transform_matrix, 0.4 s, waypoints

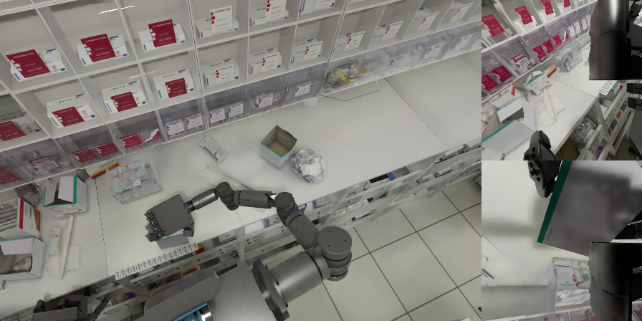R 450 -13 103, 47 -15 -87, -62 -76 -20, 100, tips -101 -10 161, -173 -136 131, -144 -154 149, -51 -80 42, -35 -101 41. L 342 443 143, 94 -2 -34, -2 -100 0, 168, tips -105 4 160, -204 186 113, -182 211 113, -47 84 41, -29 104 40. Camera -79 -64 1305, 48 -24 -85, -45 -89 0
right matrix: 0.633 -0.618 0.466 0.450 -0.632 -0.760 -0.150 -0.013 0.447 -0.199 -0.872 0.103; gripper: 0.100; thumb: -0.101 -0.010 0.161; index: -0.173 -0.136 0.131; middle: -0.144 -0.154 0.149; ring: -0.051 -0.080 0.042; little: -0.035 -0.101 0.041
left matrix: 0.339 -0.021 0.941 0.342 -0.011 -1.000 -0.019 0.443 0.941 -0.004 -0.339 0.143; gripper: 0.168; thumb: -0.105 0.004 0.160; index: -0.204 0.186 0.113; middle: -0.182 0.211 0.113; ring: -0.047 0.084 0.041; little: -0.029 0.104 0.040

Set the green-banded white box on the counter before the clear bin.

right matrix: 0.633 -0.618 0.467 0.451 -0.632 -0.761 -0.150 -0.012 0.448 -0.200 -0.872 0.099; gripper: 0.137; thumb: -0.102 -0.010 0.162; index: -0.196 -0.157 0.130; middle: -0.174 -0.182 0.137; little: -0.035 -0.101 0.040
left matrix: 0.339 -0.020 0.941 0.342 -0.011 -1.000 -0.018 0.443 0.941 -0.005 -0.339 0.143; index: -0.203 0.186 0.113; middle: -0.181 0.211 0.114
